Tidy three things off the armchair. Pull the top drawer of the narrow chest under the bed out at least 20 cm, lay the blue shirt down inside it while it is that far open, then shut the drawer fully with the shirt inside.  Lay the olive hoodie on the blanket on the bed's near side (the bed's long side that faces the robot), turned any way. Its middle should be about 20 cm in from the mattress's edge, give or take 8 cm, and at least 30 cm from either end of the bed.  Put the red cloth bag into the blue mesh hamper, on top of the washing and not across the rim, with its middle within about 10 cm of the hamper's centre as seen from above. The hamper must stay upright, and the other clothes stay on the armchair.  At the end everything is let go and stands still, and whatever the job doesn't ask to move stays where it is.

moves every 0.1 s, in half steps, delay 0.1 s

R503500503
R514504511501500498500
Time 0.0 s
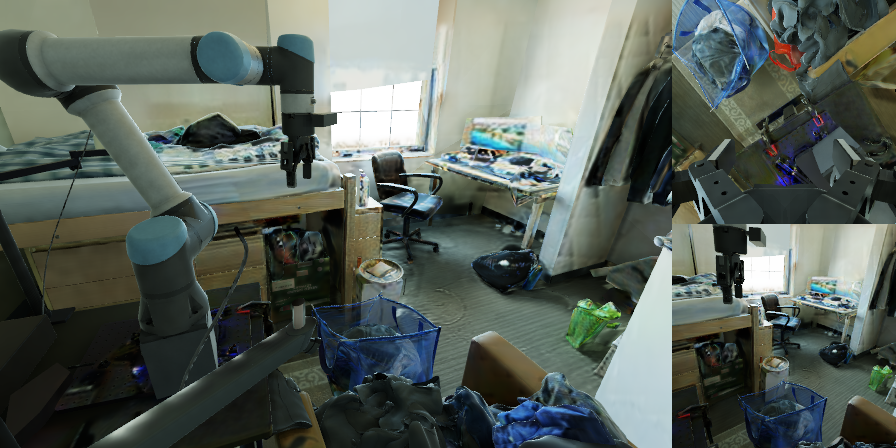C524 R482555431498600499469499405085

R530508522503498495500
R550514542504496493500
R571520562507494489500
R588528585509492487500
R604536611512490486500
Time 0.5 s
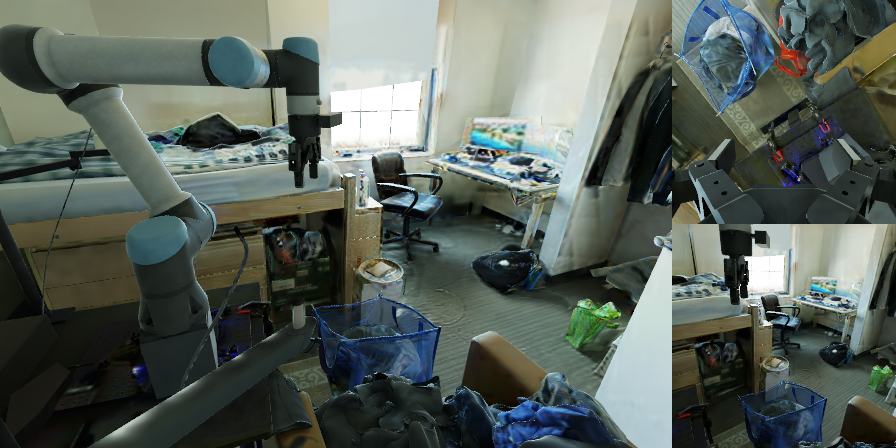C524 R486556434501600501470501405085

R614546637516490483500
R618556665518488482500
R618568694522486481500
R610580724525484480500
R581566680521486485500
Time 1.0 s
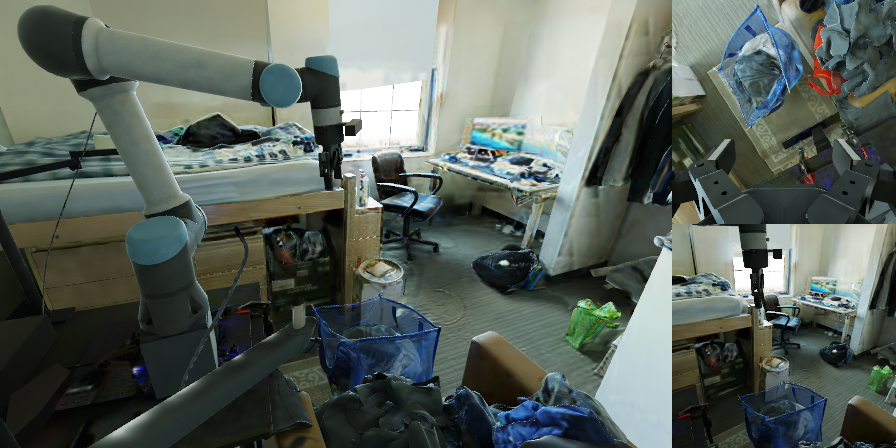C524 R505564456510599509476512404085

R566576702523486485500
R550588725525484486500
R534606763530480487500
R521590717524484491500
R498604738529482491500
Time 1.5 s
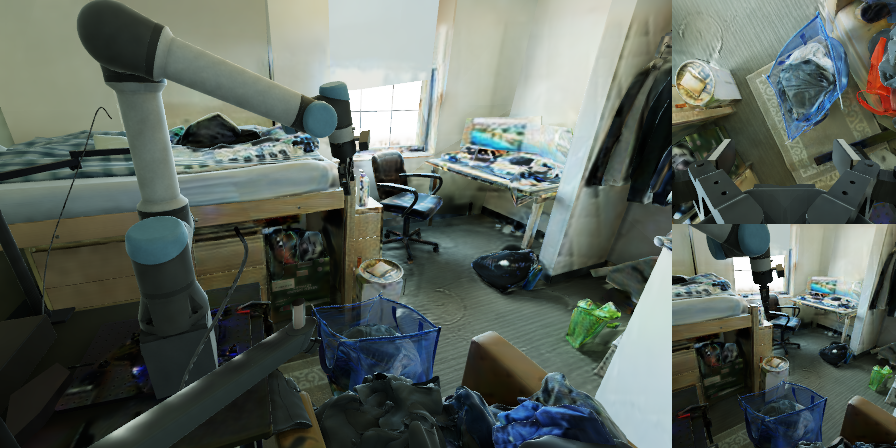C524 R516575488517596523485525404085

R470618757531480493500
R467596706525484495500
R439612731528480496500
R406628745530478497500
R414606697525482499500
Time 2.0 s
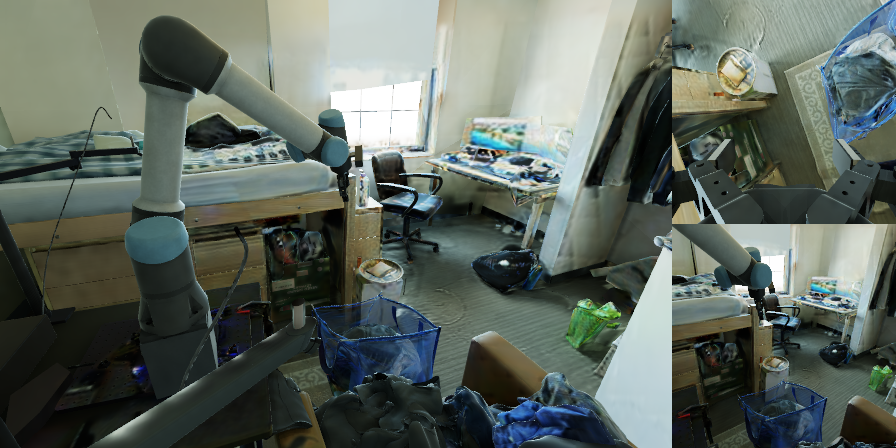C524 R513591523518591538495540408085

R380624715530478502500
R404594656521484502500
R368612675526480503500
R330630686529476506500
R353610650525480505500
